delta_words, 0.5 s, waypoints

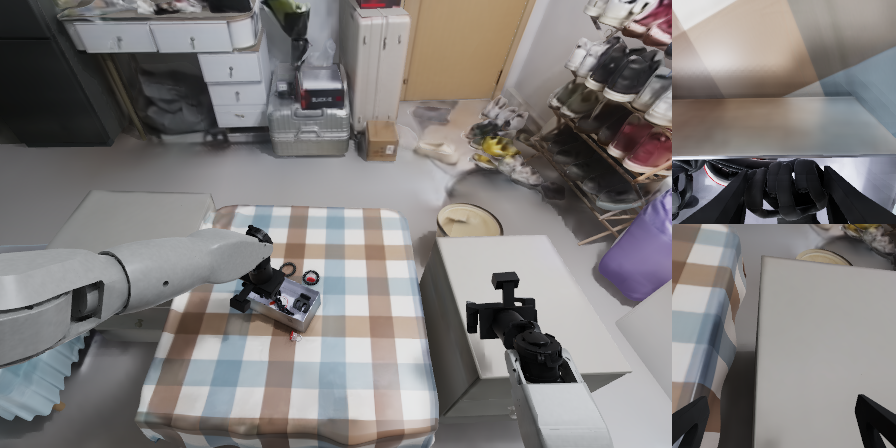R 357 665 377, 9 58 81, 99 -15 0, 89. L -179 803 482, 0 100 0, -90 0 43, 45. Base. Camera 853, 1 73 68, 100 -2 0

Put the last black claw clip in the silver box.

R close 1 L right 2 down 7 away 2 cw 1 open 15 B500500500
